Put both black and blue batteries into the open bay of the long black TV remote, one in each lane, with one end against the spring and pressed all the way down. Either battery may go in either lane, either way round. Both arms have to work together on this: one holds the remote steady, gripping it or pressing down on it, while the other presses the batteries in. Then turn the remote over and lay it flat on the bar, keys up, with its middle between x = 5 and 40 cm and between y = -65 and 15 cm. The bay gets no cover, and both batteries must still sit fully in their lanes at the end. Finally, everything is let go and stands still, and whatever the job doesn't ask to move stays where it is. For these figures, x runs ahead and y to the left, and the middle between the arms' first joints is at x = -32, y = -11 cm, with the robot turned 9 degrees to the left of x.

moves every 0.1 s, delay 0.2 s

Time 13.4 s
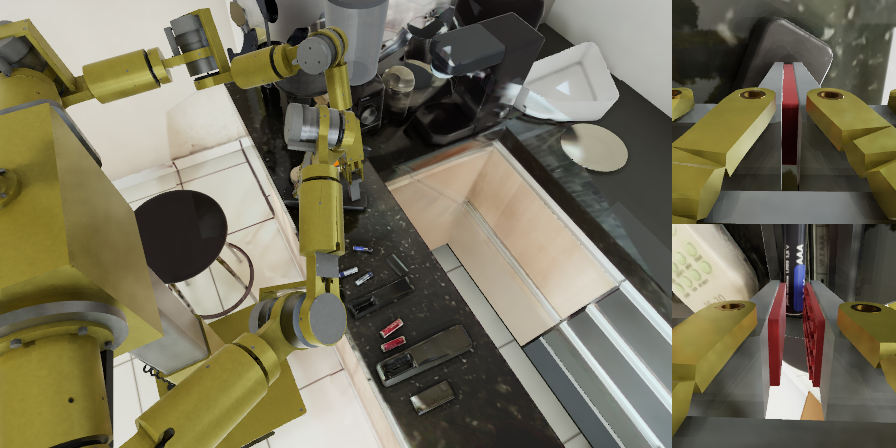C558 R476698398469589533484529406009e494639297 L512701395516591462535459416000e427645439

R500500500500500500514
R500500500500500500511
R500500500500500500509
hold
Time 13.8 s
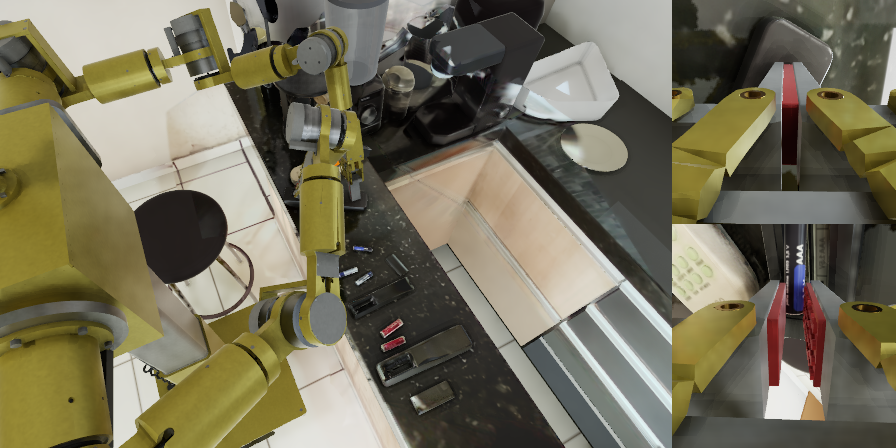C558 R477698398469589533484529406016e494639297 L512701395517591462535459416000e427645439

hold
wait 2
R500496499501500498508
R501492498502500496508
R499493499503500490506
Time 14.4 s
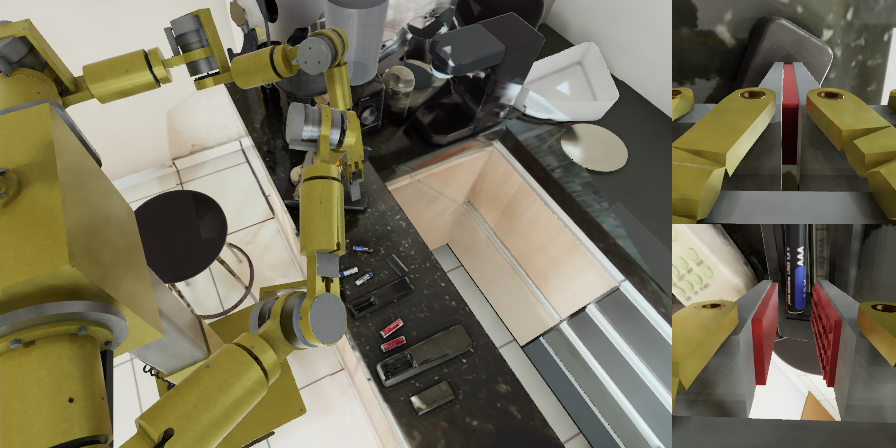C558 R477698398470589533484530406019e494639296 L512701395517591462535459416000e427645439

R498496501505501485500
R496496502506500484500
R495496501506500483500
R495497501505500486500
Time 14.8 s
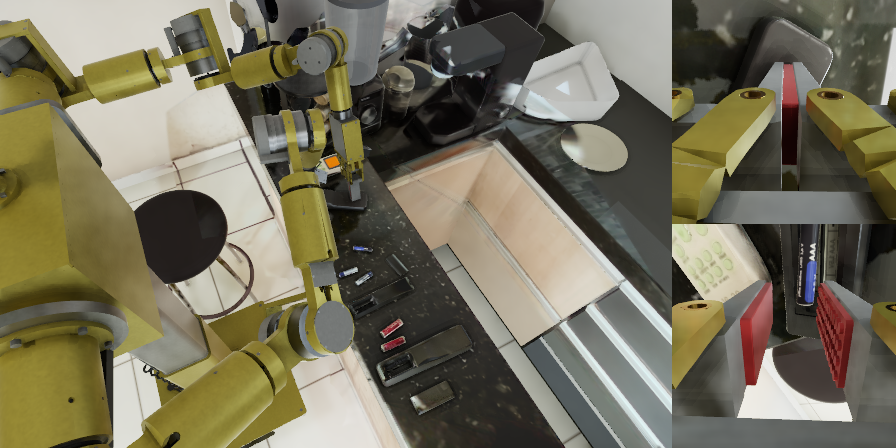C558 R477695398486591539488537408023e496641294 L512701395517591462535459416000e427645439

R495498501503499490500e492515505
R499502500501500495500e489520505
R496505501
R498504500
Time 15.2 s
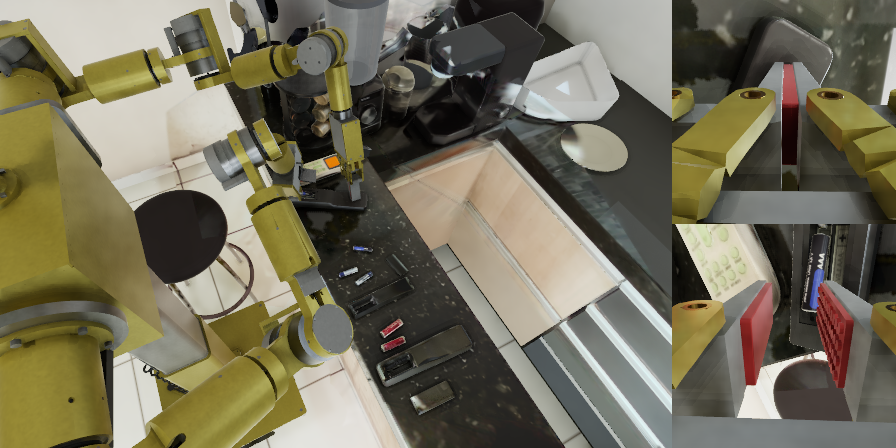C558 R476695398503590544495544410023e496645294 L512701395517591462535459416000e427645439

hold
hold
hold
hold
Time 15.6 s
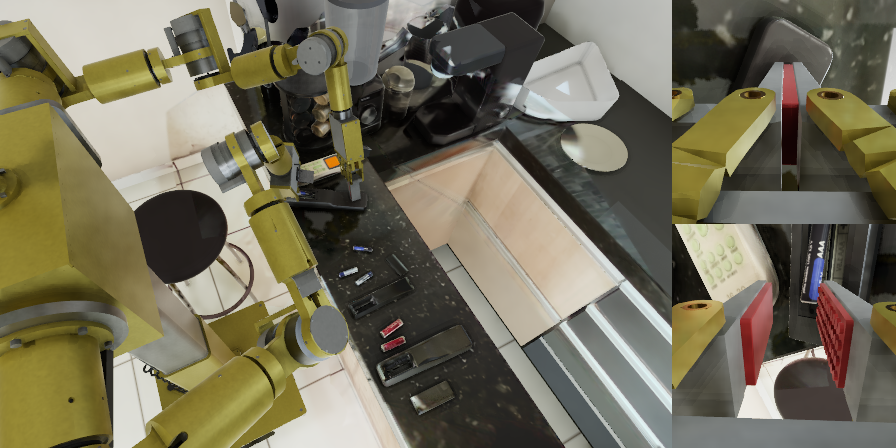C558 R476695398503590544495545411023e495648294 L512701395517591462535459416000e427645439

R499503500500500500476
R499506501500500500476
R500505500500500500486
R502504499e494513501
R504503499e493515501
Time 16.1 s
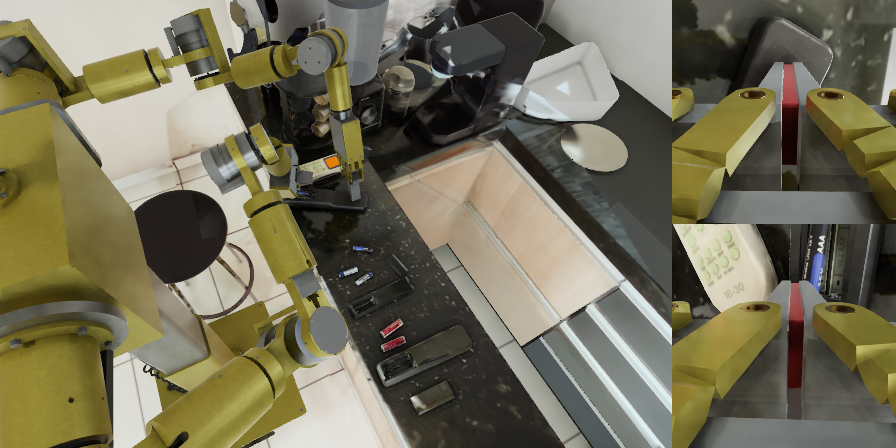C558 R475697399503589545496545411000e494649294 L512701395517591462535459416000e427645439

R502503500
R503503500
R504502499
R504502500
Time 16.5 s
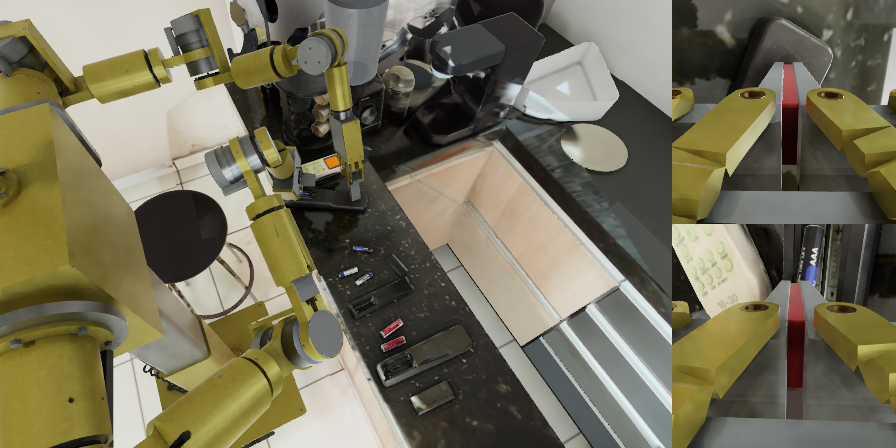C558 R476698399503589545496545411000e493653294 L512701395517591462535459416000e427645439

R505503500e496508500
R505503499e496509500
R504504499
R503504500
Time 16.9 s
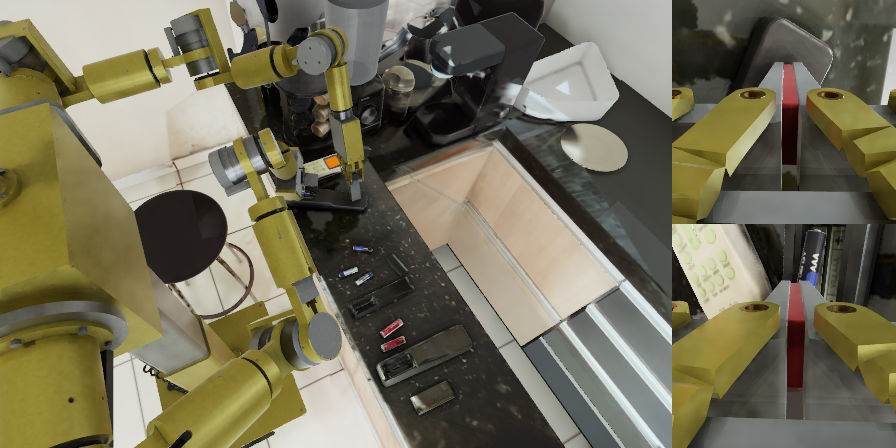C558 R478699398502589545496545411000e492654294 L512701395517591462535459416000e427645439

R502505500
R501505499
R501504499
R501502500
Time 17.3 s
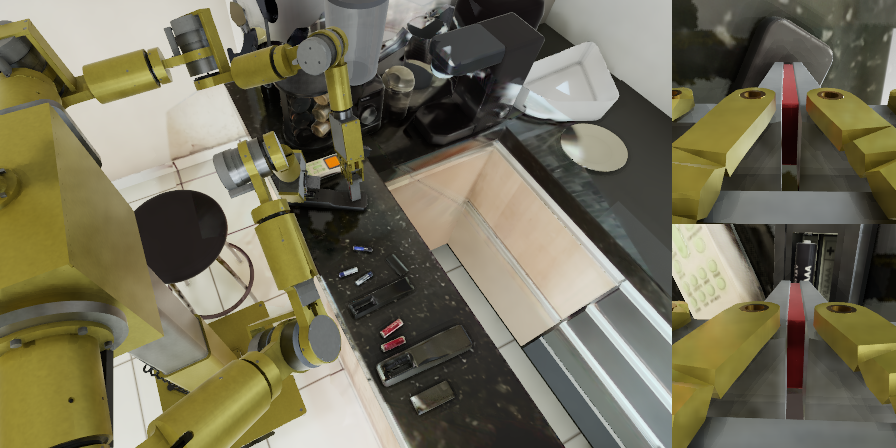C558 R479700398502589545496545411000e492656293 L512701395517591462535459416000e427645439

Re497505501
Re496505501
hold
hold
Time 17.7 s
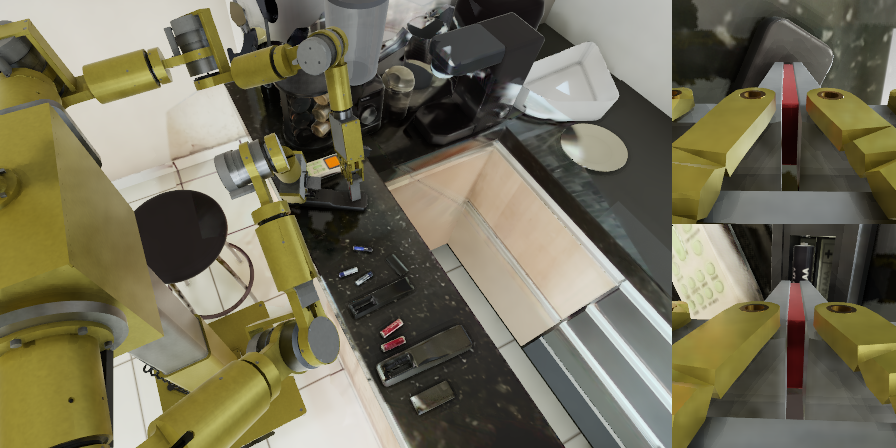C558 R479701399502589546496546411000e492657293 L512701395517591462535459416000e427645439

hold
R501489499
R501477498
R514483487497500504525
R526492476495500507525
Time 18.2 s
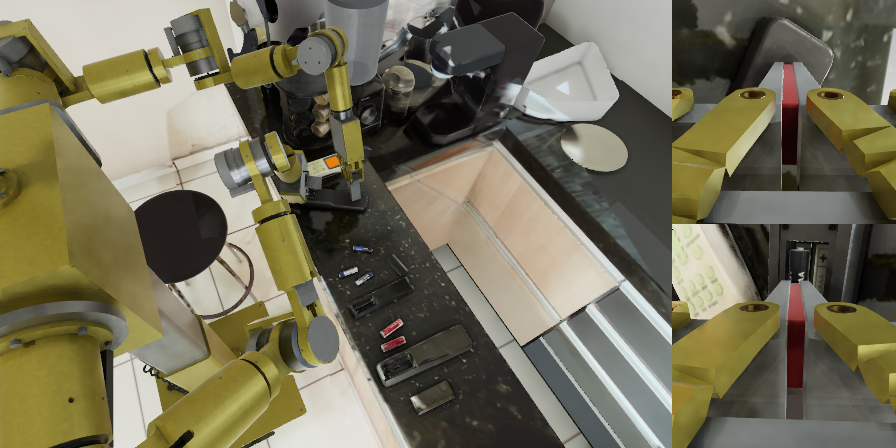C558 R480699398503589545496545411000e492656293 L512701395517591462535459416000e427645439

R536496467494500509521
R540498462492499510505
R542500461491500510500e524475479
R542498462492500510500e523471480
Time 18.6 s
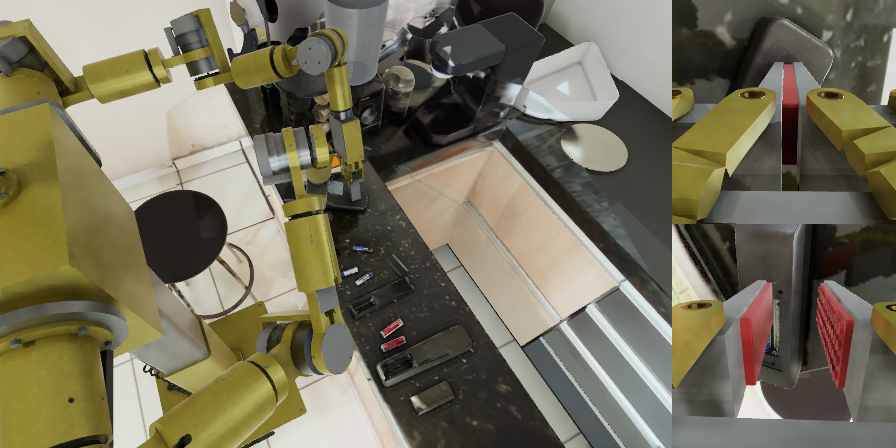C558 R493695384490593535493534406023e499649288 L512701395517591462535459416000e427645439

R544498460492500510500
R541499461492501510500
R534499468493501508500
R529499473494500507500
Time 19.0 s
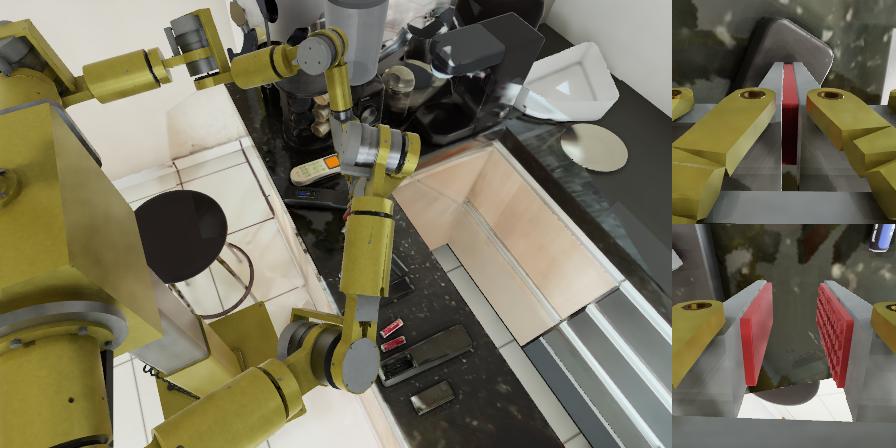C558 R511695367475594522489520403023e505638283 L512701395517591462535459416000e427645439

R516505484497500505500
R504511495
R501509498e501496499
R500503499e500492500
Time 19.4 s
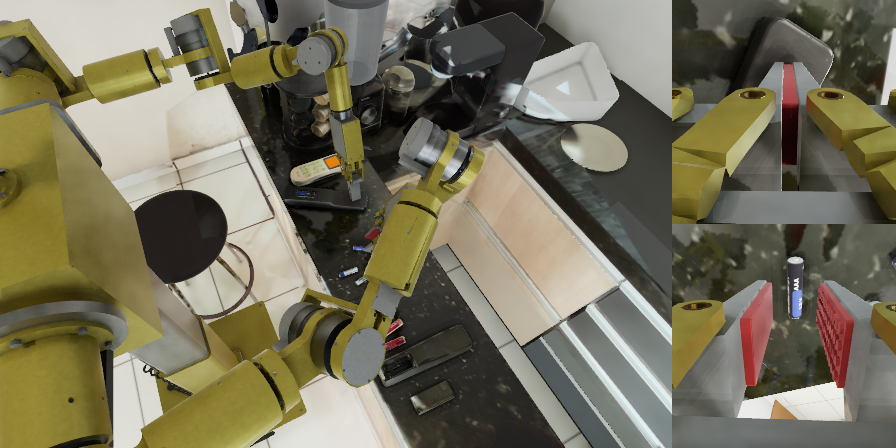C558 R519698359468593517488514402023e506629283 L512701395517591462535459416000e427645439

R502500498e498495504
Re497496505
Re497496505
Re497497504
